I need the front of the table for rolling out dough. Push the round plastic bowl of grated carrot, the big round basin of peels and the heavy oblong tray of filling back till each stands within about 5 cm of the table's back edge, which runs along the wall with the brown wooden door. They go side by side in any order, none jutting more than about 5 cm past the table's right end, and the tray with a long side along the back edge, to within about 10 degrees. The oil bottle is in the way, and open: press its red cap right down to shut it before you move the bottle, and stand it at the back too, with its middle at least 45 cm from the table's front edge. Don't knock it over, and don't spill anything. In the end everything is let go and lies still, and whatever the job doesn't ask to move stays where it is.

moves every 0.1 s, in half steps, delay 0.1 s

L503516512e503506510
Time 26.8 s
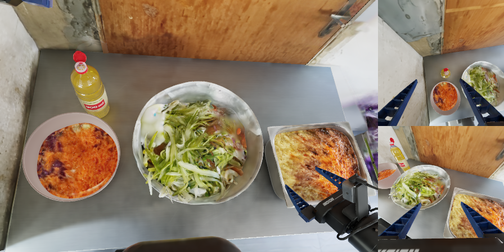C567 R600653278463558573589498546101e609632168 L441594341504581558600502491101e432559243

L510562543496494502500e513524539
L520626574492490501500e524548572
L531676585488492501500e529570589
L532698575486492499500e527584589
L534682553488494497500e522582572
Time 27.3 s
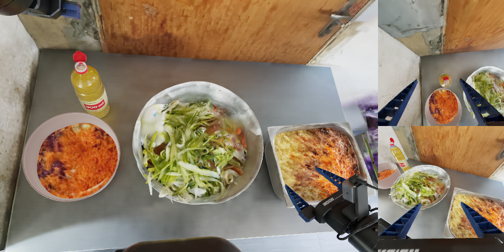C567 R600653278463558573589498546101e609632168 L445620356500584554600501497101e436568255

L522626528490496497500e512558545
L509554509e506528519
L502510504
hold
hold
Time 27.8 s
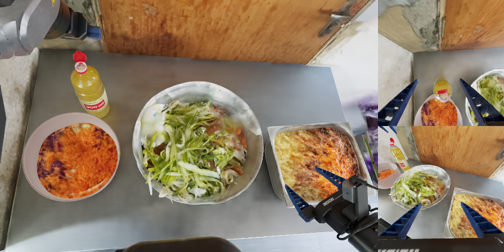C567 R600653278463558573589498546101e609632168 L449641362500587550600500500101e439579264

hold
hold
L502510498500500500460
L502520498500500500460
L498524498500500500460
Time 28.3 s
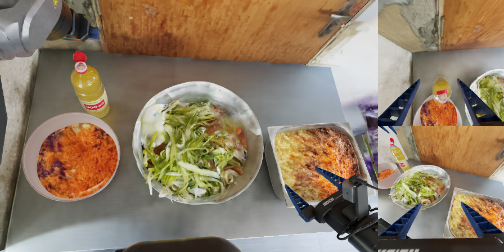C567 R600653278463558573589498546101e609632168 L450642362501587550600499500078e439579264

L494524499500500500460
L494526499500500502460
L494524499500498502460
L496524500500498500475e482510502
L498526500500500500492e480512502
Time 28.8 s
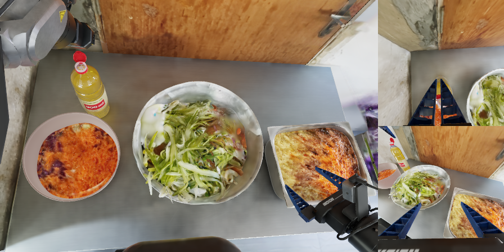C567 R600653278463558573589498546101e609632168 L450648361500587550600500500004e438579264

L503522494
L501514490
L499500486
L497492484
L497490484
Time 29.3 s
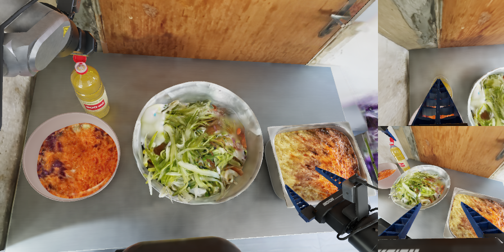C567 R600653278463558573589498546101e609632168 L451652359501587550600499499000e435579263

L495488484e479490486
L497486486e477490486
L503488484
L502488482
L500486482
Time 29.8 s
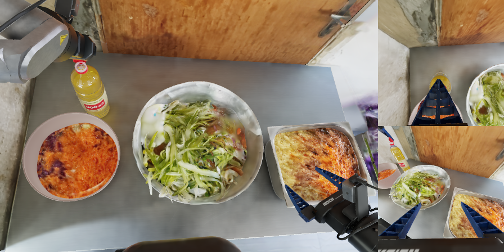C567 R600653278463558573589498546101e609632168 L451650355501587549600499499000e431576260

L498492482
L500496482
L497498484
L497498494e482502494
L494498496e482506496
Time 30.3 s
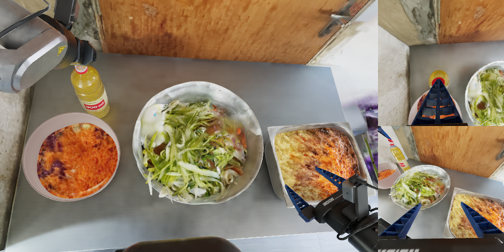C567 R600653278463558573589498546101e609632168 L452648350501587550600500499000e429572257

L501500492
L501500490
L499498490
L497498492
L497498494
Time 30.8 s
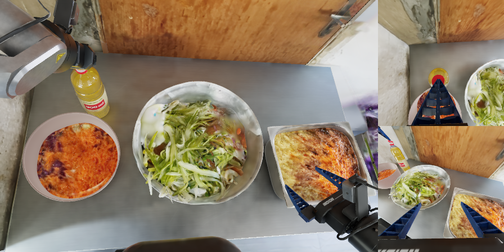C567 R600653278463558573589498546101e609632168 L452649348501587549600499499000e427572256

L496498498
L494498501
L496498502
L496498502
L496498502
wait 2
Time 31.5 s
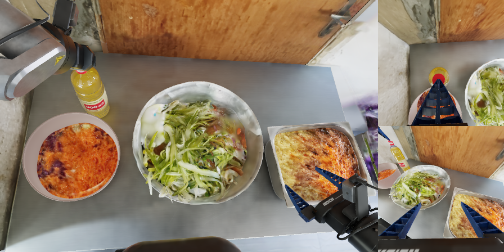C567 R600653278463558573589498546101e609632168 L452649347501587550600500499000e427572255

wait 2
L500504500
L500508500
L500508500
L498510500
L500512500
L500512498
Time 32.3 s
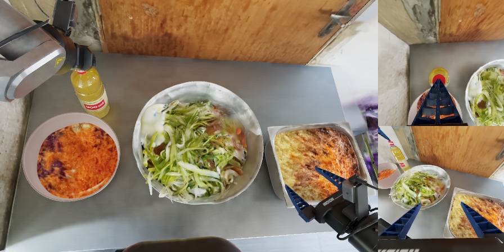C567 R600653278463558573589498546101e609632168 L452650348501587550600499500000e426572255

L500512498
L502512498
L502510498
L500514498e492510505
L500518496e492512505
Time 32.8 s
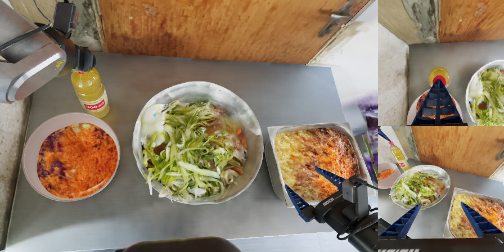C567 R600653278463558573589498546101e609632168 L452651348501586551600499500000e426573255

L500500500500500500500
L500500500
hold
hold
L504488498
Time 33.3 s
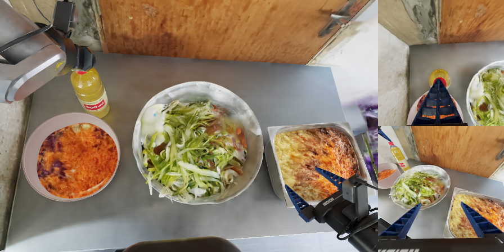C567 R600653278463558573589498546101e609632168 L451651349500586551600500500000e425573256

L504472498
L504446502502500498540
L504430502502500498540
L502452502502500498540
L504482502500500498540
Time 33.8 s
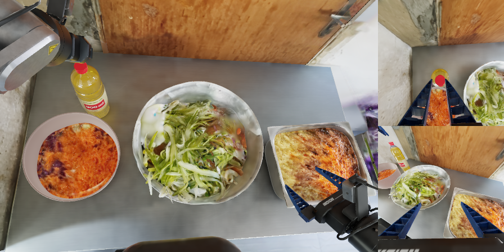C567 R600653278463558573589498546101e609632168 L451641348500586551600500500036e426572254

L500500498498500500540
L502500500500500500540
L504500498500502500527
L504500500500502500513
hold
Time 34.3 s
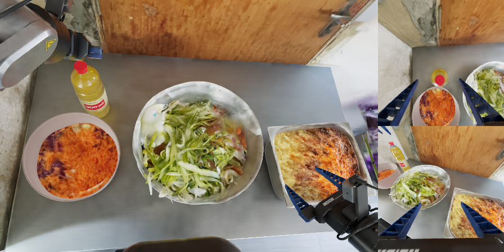C567 R600653278463558573589498546101e609632168 L451640348501586551600499499098e426571254

hold
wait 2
L504506494e502498498
L512518477496502502500e503492494
L522534454490504501500e505486490
L528550430484506501500e505482486
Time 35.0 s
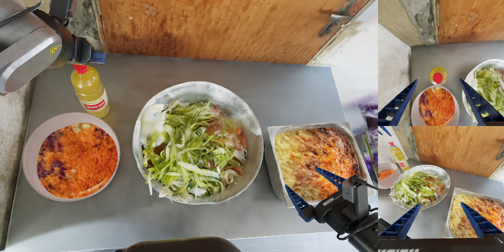C567 R600653278463558573589498546101e609632168 L454642345501587549600499498100e426570253

L526564408478504500500e508478481
L520576385474502500500e508474477
L509580366470498501500e508470473
L499580347468494501500e509470469
L492574337468490501500e507470466
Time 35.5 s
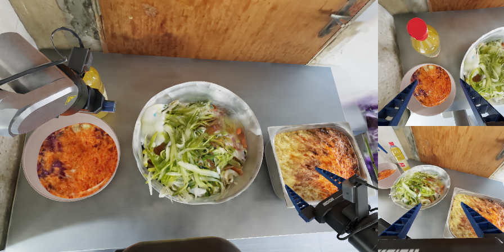C567 R600653278463558573589498546101e609632168 L460661316503596528600498497100e428564248

L482566332466486501500e505472464
L480554334468484499500e505474464
L479544342470482499500e505476466
L482532356474480500500e505480470
L486522382478482500500e502484474
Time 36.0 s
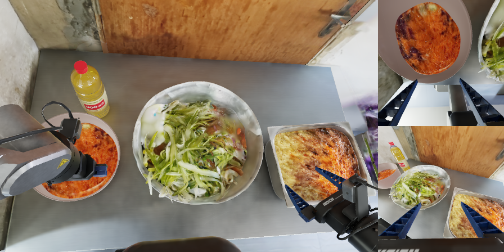C567 R600653278463558573589498546101e609632168 L456676274502600500599498511100e429558240

L490512411484486501500e502488480
L494506447492492501500e501492486
L498502482e501496494
hold
hold
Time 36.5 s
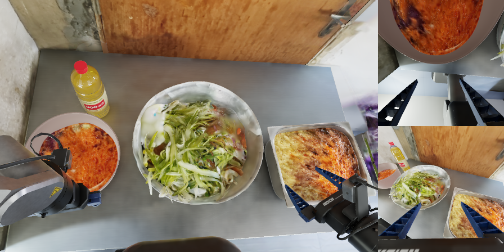C567 R600653278463558573589498546101e609632168 L455678258502599490598500519100e430556236

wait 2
R524514500496506498500e502492500
R587550491483522492500e508474499
R659592471467538487500e516452501
R704618439456548480500e522436506
R713620406450548476500e521434510
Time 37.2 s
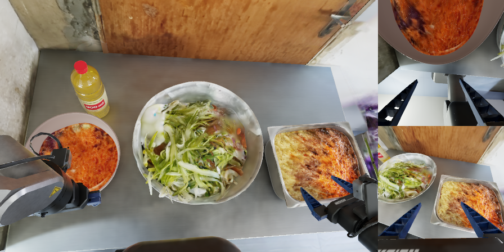C567 R629669273487574566597496524101e611625168 L455678258502599490598500519100e430556236

R682598393454540476500e517444511
R617560420469526483500e511464509
R545524464486510495500e506484504
R509506491
hold
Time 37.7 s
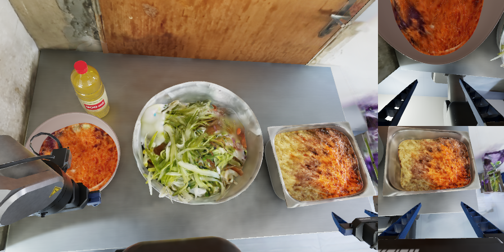C567 R655683258508587548599488507101e614617170 L455678259502599490598500519100e430556236

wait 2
R500512502
R499524506
R499528512
R497518510
R497518510
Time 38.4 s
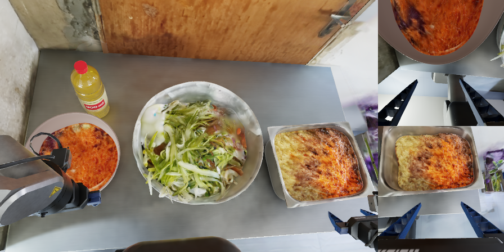C567 R655687258507588547599488507101e614618171 L455678259502599490598500519100e430556236

R499522512
R497528512
R499526512
R499526512
R499526512
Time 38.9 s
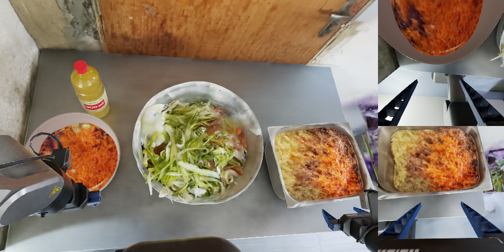C567 R654693261507588547599488507101e615620173 L455678259502599490598500519100e430556236

R497528512
R497524512
R497516516
R498510520
R498506522
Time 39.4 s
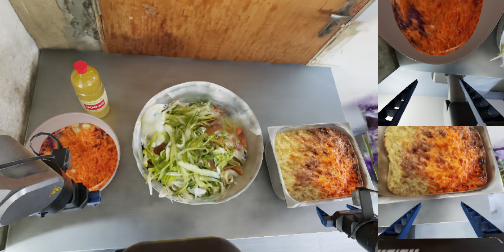C567 R654699263507588547599488507101e616622175 L455678259502599490598500519100e430556236

R498502520
R498500520
R498498520
R496498522
R496498522
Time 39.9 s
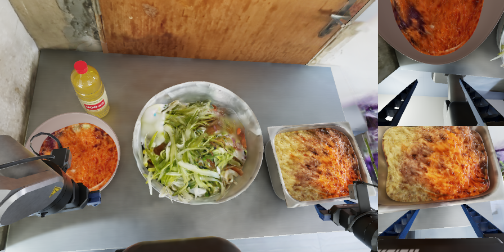C567 R653699267507588547599488507101e618623178 L455678259502599490598500519100e430556236

R494498526502502500500
R489496535506504501500
R489492535506502499500
R489490537506504499500
R489490539506506499500
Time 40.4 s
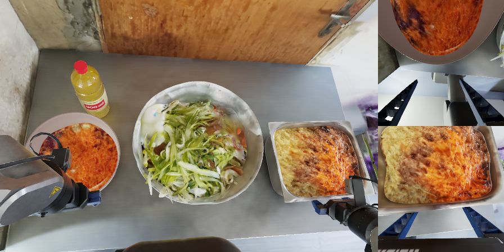C567 R652701271509588546599488503101e620622181 L455678259502599490598500519100e430556236

R489490535506502499500
R491488537506500501500
R491490537506504501500
R490490543506506499500
R493490536506502499500
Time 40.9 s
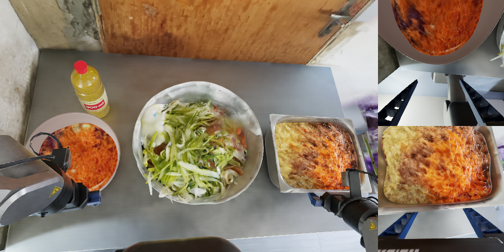C567 R650701276511588546599488498101e621622184 L455678259502599490598500519100e430556236

R493488536506500499500
R493490540506502499500
R490488545508502501500
R491488539506500501500
R493488540506502499500
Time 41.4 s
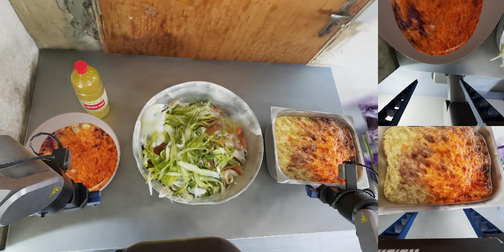C567 R648701282513587547599488495101e623623188 L455678259502599490598500519100e430556236

R492488543506502499500
R490488545506502499500
R492488545506502499500
R494488546506502499500
R494488546508502499500
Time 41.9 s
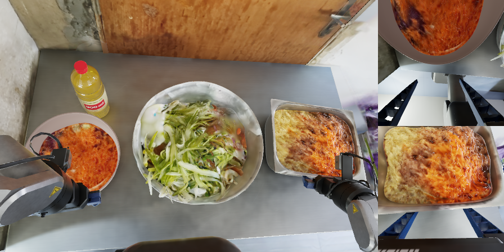C567 R647701289515587547599488491101e625623194 L455678259502599490598500519100e430556236

R494488548508500499500
R494488546506500501500
R496486548506500501500
R498486548506500499500
R498486546508500499500
